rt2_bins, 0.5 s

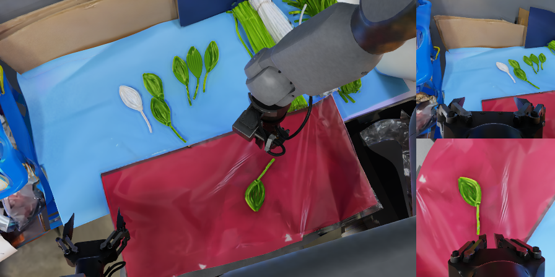R 339 -178 59, -21 1 -98, 78 60 -16, 14. L 286 194 162, 79 -15 -59, -15 -99 4, 88. Camera 123 14 1188, 23 -7 -97, -28 -96 0

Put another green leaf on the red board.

0 223 162 129 130 102 182 212 128 128 128 128 128 128 0
